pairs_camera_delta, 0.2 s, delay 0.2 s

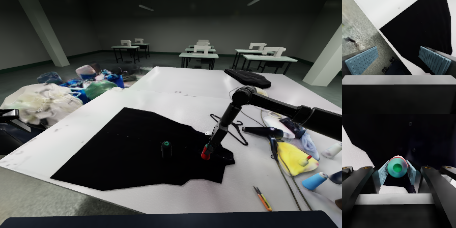R 208 203 653, -16 76 63, 43 -52 74, 38. L -497 80 359, 2 60 80, 76 -53 38, 84. Base. Camera 667, 0 -81 -59

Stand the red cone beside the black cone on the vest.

R: position x=-96 y=+3 z=+24 rotation rx=+0.8 ry=-0.2 rz=-0.2 grip=-6 | L: position x=+0 y=+0 z=+0 | base forward=+0 left=+0 turn_left=+0.1
